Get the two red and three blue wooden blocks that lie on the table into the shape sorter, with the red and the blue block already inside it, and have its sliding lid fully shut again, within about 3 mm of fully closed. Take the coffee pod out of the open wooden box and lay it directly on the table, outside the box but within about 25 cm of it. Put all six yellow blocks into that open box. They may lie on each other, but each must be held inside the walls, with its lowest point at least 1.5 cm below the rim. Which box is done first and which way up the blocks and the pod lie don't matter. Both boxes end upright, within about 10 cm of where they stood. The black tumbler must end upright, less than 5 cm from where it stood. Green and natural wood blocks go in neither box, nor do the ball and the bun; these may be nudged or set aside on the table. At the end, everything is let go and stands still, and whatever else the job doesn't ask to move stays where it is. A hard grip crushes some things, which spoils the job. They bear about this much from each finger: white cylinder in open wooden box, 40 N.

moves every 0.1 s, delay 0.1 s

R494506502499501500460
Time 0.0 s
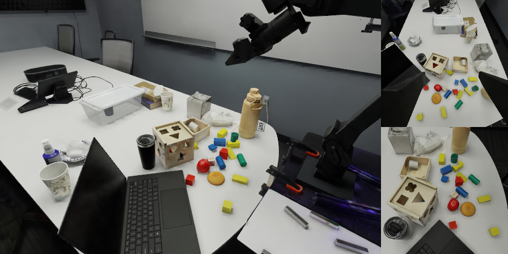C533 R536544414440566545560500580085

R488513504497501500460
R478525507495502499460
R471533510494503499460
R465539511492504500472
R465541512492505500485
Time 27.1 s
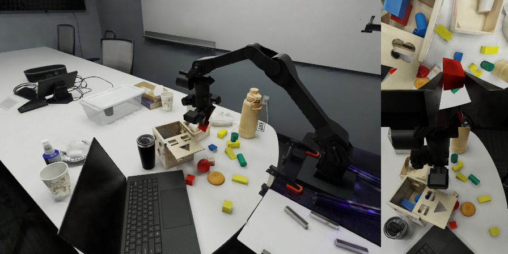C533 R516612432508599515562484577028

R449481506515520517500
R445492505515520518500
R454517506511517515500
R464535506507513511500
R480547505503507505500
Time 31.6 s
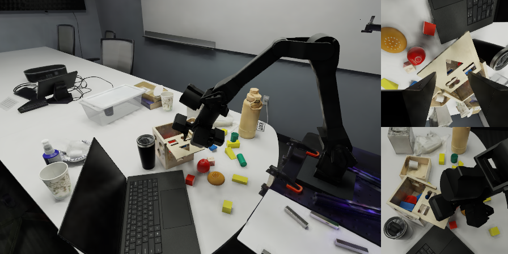C533 R504616400466590528406465498050

R508500482513464492500
R508499482514464492500
R508502482515464492500
R508504481515464493500
R507521483514467494500
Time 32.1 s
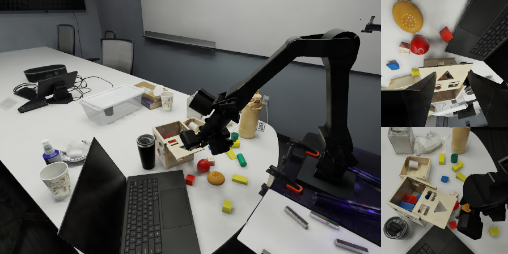C533 R509616391460588525425484436050

R507536484514469494500
R505548490509481496500
R503552495504491498500
R501541500
R500528500
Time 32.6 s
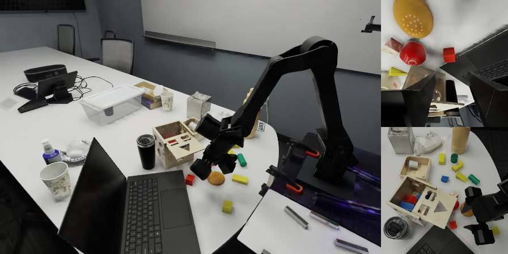C533 R511635386456587523453499412050

R499512501
R499504501
hold
hold
hold
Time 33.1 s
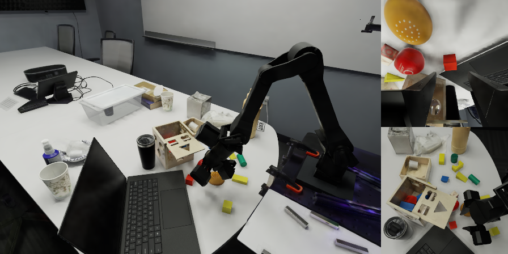C533 R511640386456587523453500412050

hold
R496508502
R492517505
R488523507
R486524508
R489519505
R492514504
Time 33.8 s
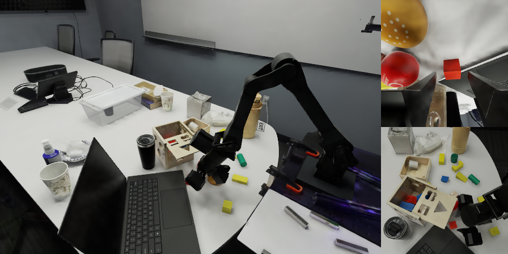C533 R507649388457587523453500412050

R496506502500500500470
R499502500500500500470
R500500500500500500483
R501500500500500500494
R500500499500500500493
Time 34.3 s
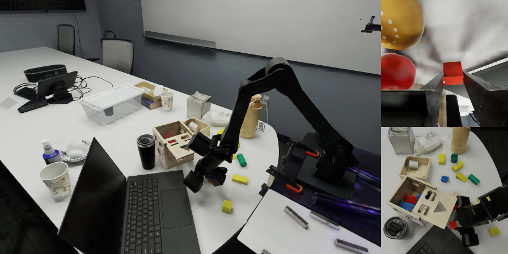C533 R505652389457587523453500412027

R500500500500500500493
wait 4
R504492497
R509484495
R515472492
R520464490
R520458490499502500490
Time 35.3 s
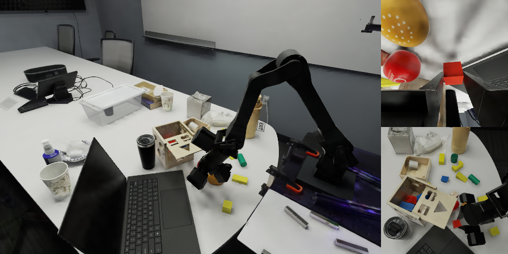C533 R510644387456587523453500412027

R518457492498503501490
R514454499495509502504
R509452505492513503500
R497451517487522505500
R489451526483528506500
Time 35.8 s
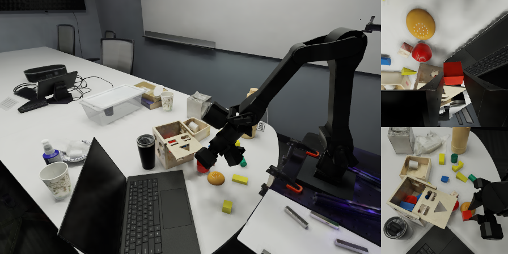C533 R516621386457588522441491420027

R483454533481532507500
R482458534481532507500
R480467535481533506500
R480473535481534506500
R481484535482534505500
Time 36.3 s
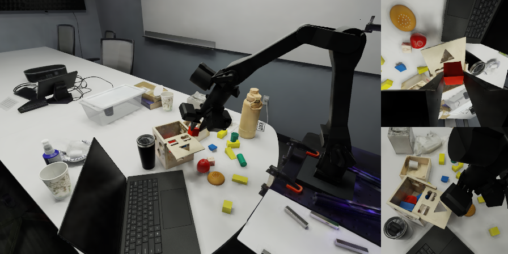C533 R507601403460590518411466470027

R480491535482533505500
R480503535482533505500
R480510535482534505500
R480520535482535504500
R480526535482535503500
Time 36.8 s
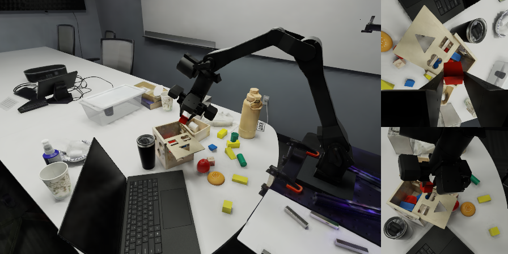C533 R496601420462592513415460536027

R480531535483534503500
R479532535483534503500
R482539529486528502500
R484545523490522502500
R490542512495511501500
